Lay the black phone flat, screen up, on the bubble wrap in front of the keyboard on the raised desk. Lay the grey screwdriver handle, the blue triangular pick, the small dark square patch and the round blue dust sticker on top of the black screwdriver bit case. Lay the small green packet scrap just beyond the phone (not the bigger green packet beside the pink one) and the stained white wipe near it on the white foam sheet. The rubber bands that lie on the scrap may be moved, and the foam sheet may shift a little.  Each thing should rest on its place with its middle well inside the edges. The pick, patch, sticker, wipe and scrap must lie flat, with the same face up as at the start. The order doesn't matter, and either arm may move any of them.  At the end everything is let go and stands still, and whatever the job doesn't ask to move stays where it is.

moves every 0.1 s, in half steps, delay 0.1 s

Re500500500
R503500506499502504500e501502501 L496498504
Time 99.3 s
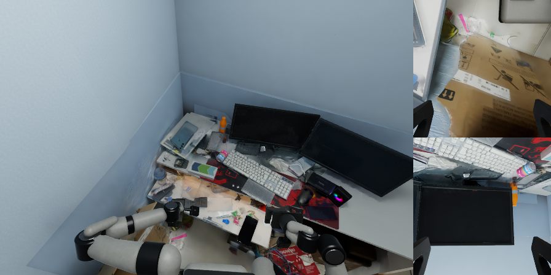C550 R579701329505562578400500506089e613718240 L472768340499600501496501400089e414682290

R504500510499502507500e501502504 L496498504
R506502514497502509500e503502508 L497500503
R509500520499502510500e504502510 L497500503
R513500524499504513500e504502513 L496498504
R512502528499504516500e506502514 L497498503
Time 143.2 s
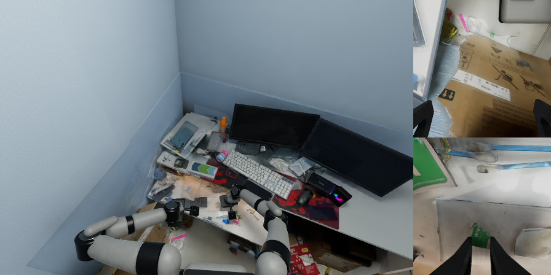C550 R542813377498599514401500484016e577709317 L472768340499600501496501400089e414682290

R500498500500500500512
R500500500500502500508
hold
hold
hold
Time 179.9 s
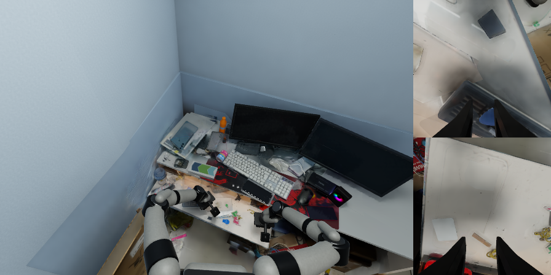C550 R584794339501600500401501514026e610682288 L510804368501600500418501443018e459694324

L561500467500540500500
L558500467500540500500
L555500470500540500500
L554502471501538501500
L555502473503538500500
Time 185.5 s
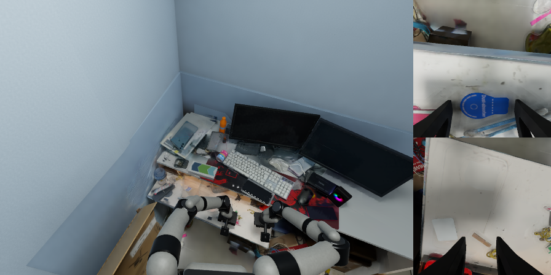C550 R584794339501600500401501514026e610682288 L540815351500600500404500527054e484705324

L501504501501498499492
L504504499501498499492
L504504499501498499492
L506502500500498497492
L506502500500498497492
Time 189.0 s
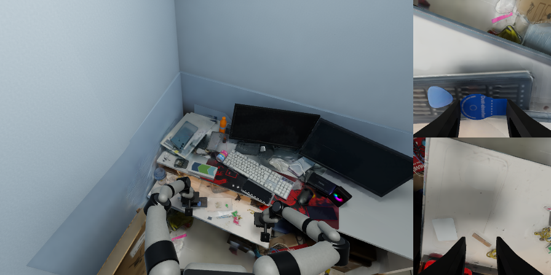C550 R584794339501600500401501514026e610682288 L484804374500600500400500502040e460692324

L473504513
L487510507
L494516506
L496518504
L500516503
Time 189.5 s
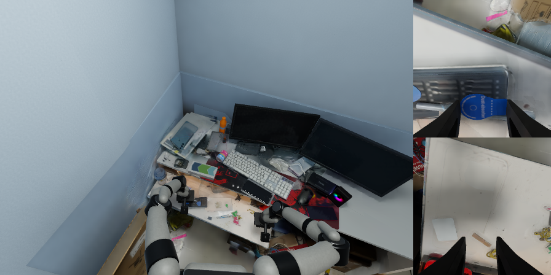C550 R584794339501600500401501514026e610682288 L478807376499600500400499500040e460695324

L503508503
L504506501
L504508501
L506512503
L504508501
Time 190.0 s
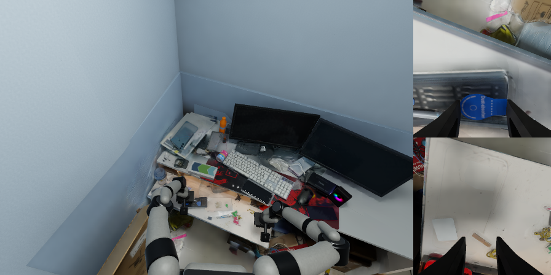C550 R584794339501600500401501514026e610682288 L478809377499600500400499500040e461698324

L506506500
L506506503
L506504503
L506502500
L506498500
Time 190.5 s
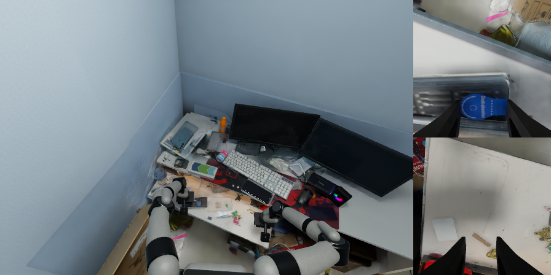C550 R584794339501600500401501514026e610682288 L478811377499600500400499500040e462699324

L506498500
L504498501
L506500500
L504500501
L504498501
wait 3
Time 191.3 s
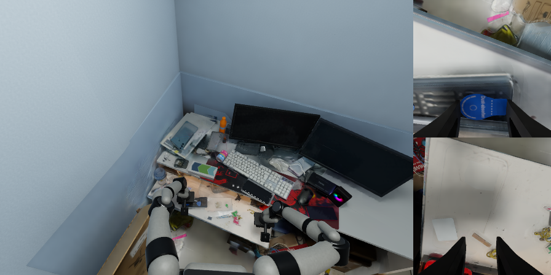C550 R584794339501600500401501514026e610682288 L478811377500600500400500500040e462699324

hold
L499500501500498500514
L499500501500498500510
L499500501500498500506
hold
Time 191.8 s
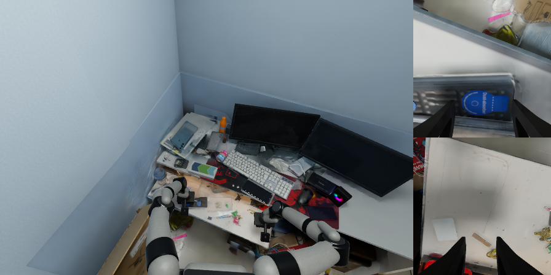C550 R584794339501600500401501514026e610682288 L479810377500600500400500500049e462698324

hold
hold
L501472499500502500500
L506444497500504500500
L527450490501510501500
L545476480503512503500
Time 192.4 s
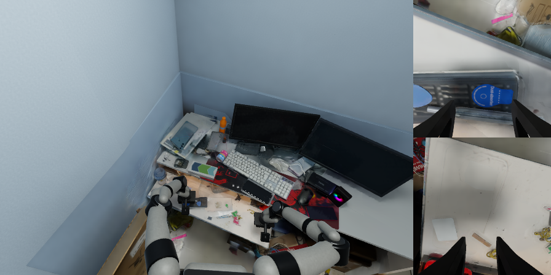C550 R584794339501600500401501514026e610682288 L481805376502600500400502501049e460695324

L562500460500514503500
L544504467499510501500
L541502478501510501500
L549500478501510501500
L566504461500514500500
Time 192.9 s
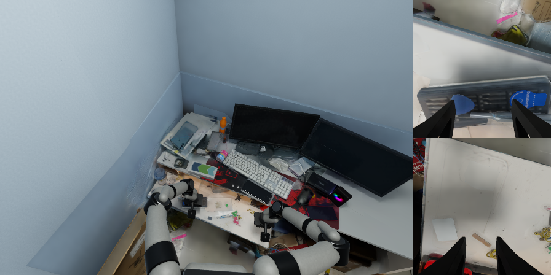C550 R584794339501600500401501514026e610682288 L493803369501600500400501510049e461690324

L551504471500510500500
L544504473500510500500
L546504473501510501500
L558504464500512503500
L552504470499510501500
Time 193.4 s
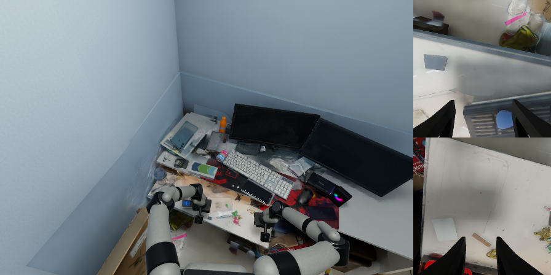C550 R584794339501600500401501514026e610682288 L505804362501600500402501517049e463690324

L537510480501508501500
L525516483501508501500
L522520480500508503500
L524520479499508501500
L515516487501508501500
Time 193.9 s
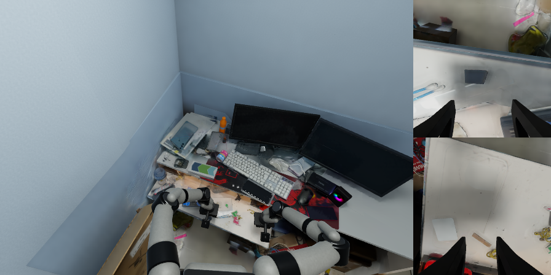C550 R584794339501600500401501514026e610682288 L515806357502600499403502524049e467692325

L504516496501506501500
L499516499
L499518499
L500516497501504501500
L500516497
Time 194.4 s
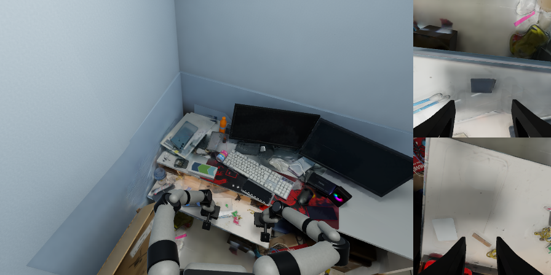C550 R584794339501600500401501514026e610682288 L515809357501600500403501525049e469694325

L500514497
L500510500
L500506500
L500504500
L500504500
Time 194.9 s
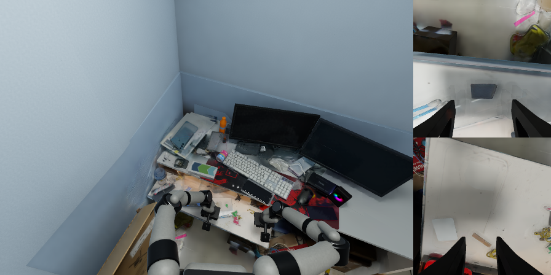C550 R584794339501600500401501514026e610682288 L515811356501600500403501526049e469695325

L500504500
hold
hold
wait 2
L500508497500502500492
L499514496499502501492
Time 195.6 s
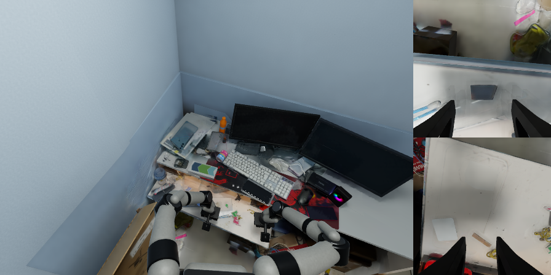C550 R584794339501600500401501514026e610682288 L515811356501600501404500527047e470696325

L499516493499502501495
L500512494
L500512494
L500508497
L500506497
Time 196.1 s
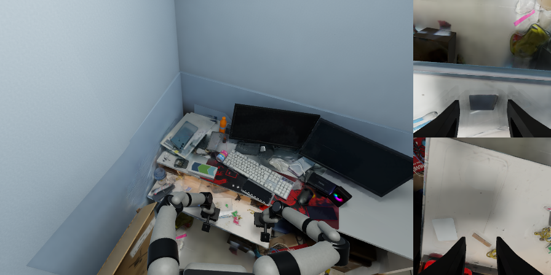C550 R584794339501600500401501514026e610682288 L515815356500600500404500528042e471698325

L501504499
L501506499
L500506497
L500504497
L500506497
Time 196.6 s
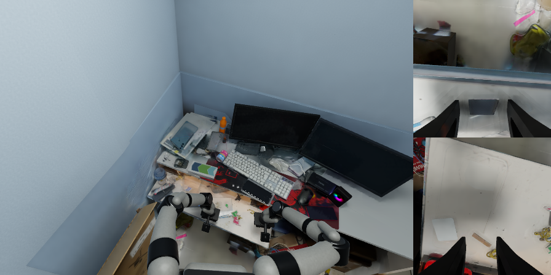C550 R584794339501600500401501514026e610682288 L515815356500600500404500528042e471699325

L500506497
L500504497
L500504497
L500504497
L500504497
L500504497
L500504497
L500504497
L500506497
L500506497
L500504497
L500504497
L500504497
L500504497499500499495
L500504497499500499495
L501504499499500499492
L503504497499500499492
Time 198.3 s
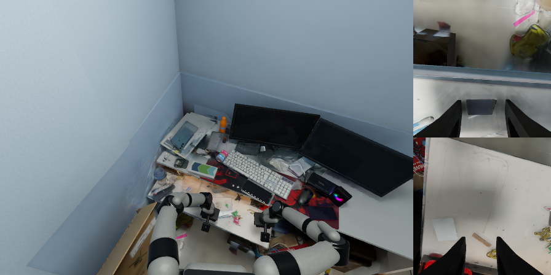C550 R584794339501600500401501514026e610682288 L514815356500600500404500528037e471699325

L504506496500500497492
L506504494501500499492
L506500494501498499492
L507500493499500499492
L503500491497500500492
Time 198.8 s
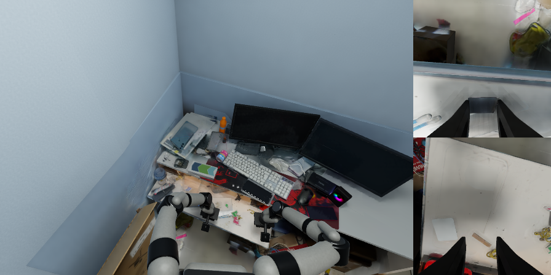C550 R584794339501600500401501514026e610682288 L515815357500600501404500528023e471699325

L501500493497500500492
L501500493497500500495
L500500494497500500506
L501486493
L499474493
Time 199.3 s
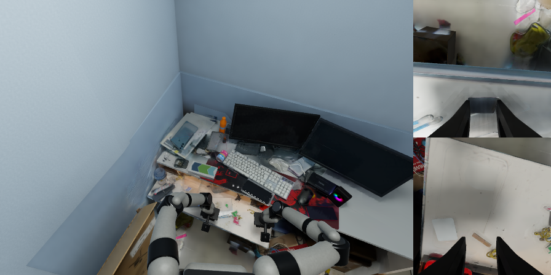C550 R584794339501600500401501514026e610682288 L515815356501600500404501528023e470697325

L499448499500498500500
L490430510501496501500
L465446533503492503500
L442470550503492503500
L432484551501492501500
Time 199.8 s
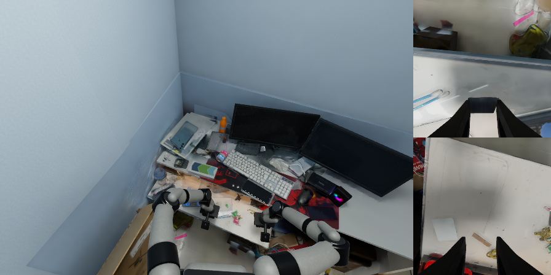C550 R584794339501600500401501514026e610682288 L510805358500600499403500525023e467690325

L461488534
L466492534501494499500
L459492541
L441494554503494500500
L459498533
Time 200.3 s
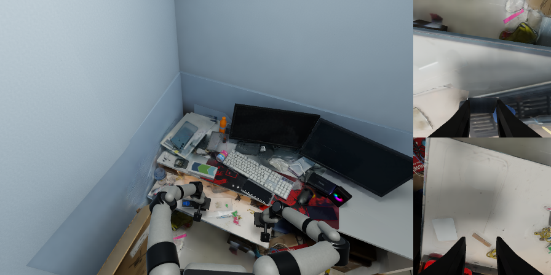C550 R584794339501600500401501514026e610682288 L498803369500600501402500521023e465691325

L468502524499494499500
L472502526
L466502531500496500500
L479502519
L496510510
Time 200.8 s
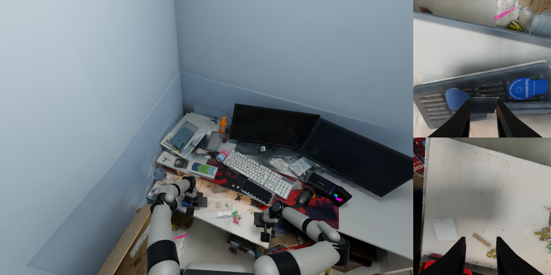C550 R584794339501600500401501514026e610682288 L490804374499600500401499517023e466693325

L499514507
L496516507
L496512504
L501506504
L504506501
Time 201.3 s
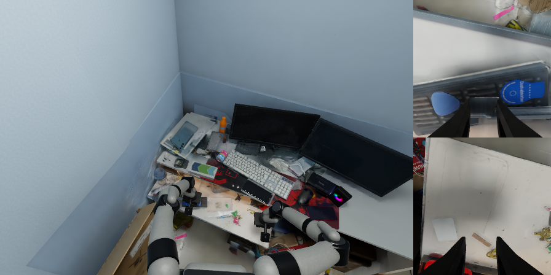C550 R584794339501600500401501514026e610682288 L488808376500600500402500517023e468697325

L506508503
L504510501
L504506501
L503502503
L501502504
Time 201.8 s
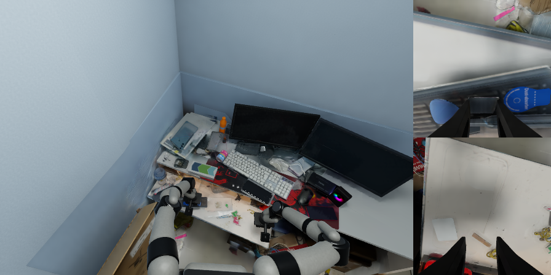C550 R584794339501600500401501514026e610682288 L488810376500600500402500518023e469699325

L503502503
L504500501
L506498503
L501496504
L501496504
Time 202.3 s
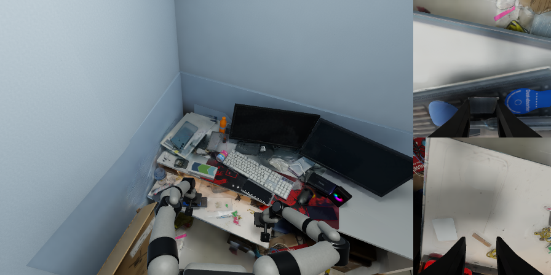C550 R584794339501600500401501514026e610682288 L489811376500600500402500518023e469700325

L503496503
L500496503
hold
hold
L500500500500498500514
L500500500500498500510
L500500500500500500506
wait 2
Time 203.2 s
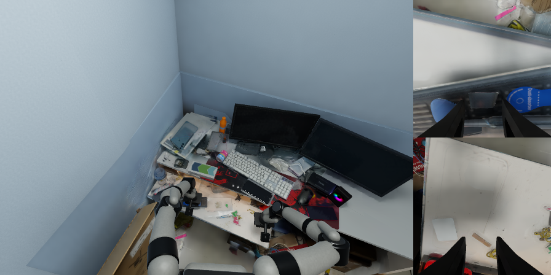C550 R584794339501600500401501514026e610682288 L489811376500600500402500517032e468698325

hold
L500478500
L500454500
L503424497
L501412490
L501422487
L501434493
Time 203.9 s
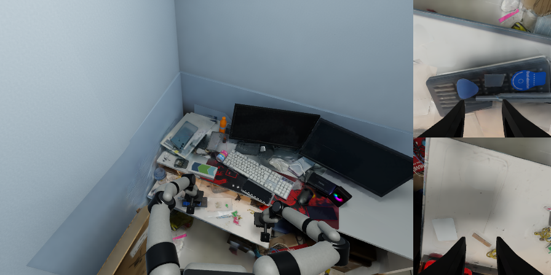C550 R584794339501600500401501514026e610682288 L492794373502600499402502518032e463687324

L496466496
L494490500
L493504501
L496504499
L496504499
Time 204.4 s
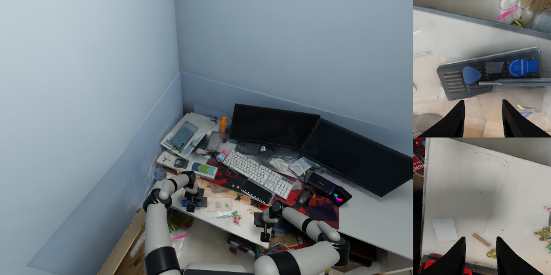C550 R584794339501600500401501514026e610682288 L492789373501600500402501518032e461681323

L496504499
L499504499
hold
hold
hold
hold
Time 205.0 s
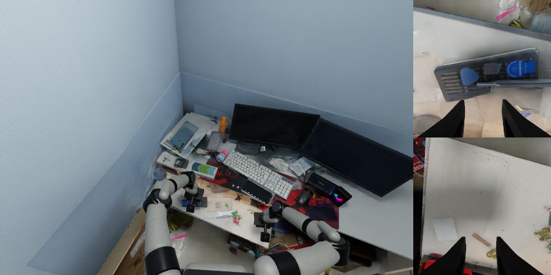C550 R584794339501600500401501514026e610682288 L492790373501600500402501517032e461681323

hold
hold
hold
hold
hold
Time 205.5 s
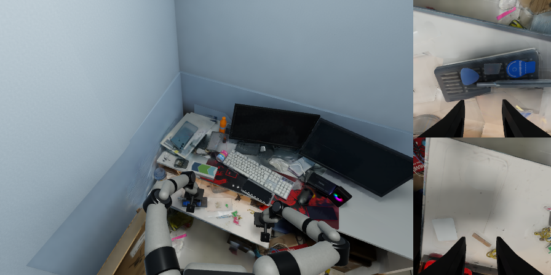C550 R584794339501600500401501514026e610682288 L492790373501600500402501517032e461681323

hold
hold
hold
hold
hold
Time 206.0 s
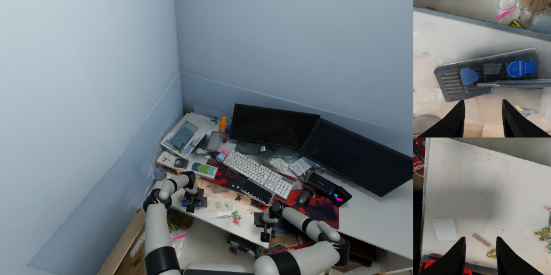C550 R584794339501600500401501514026e610682288 L492790373501600500402501517032e461681323

done
